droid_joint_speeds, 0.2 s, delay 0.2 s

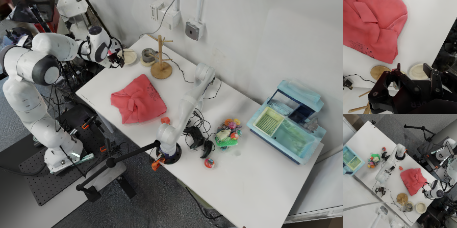R joints 10 10 15 -129 -8 151 12, 537 248 211, 20 6 -98, -33 94 -1, 66. Camera 194 -710 1355, 29 35 -89, 77 -64 0

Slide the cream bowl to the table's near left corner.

[0.07, 0.28, -0.03, 0.21, -0.13, 0.11, 0.05, 0.24]
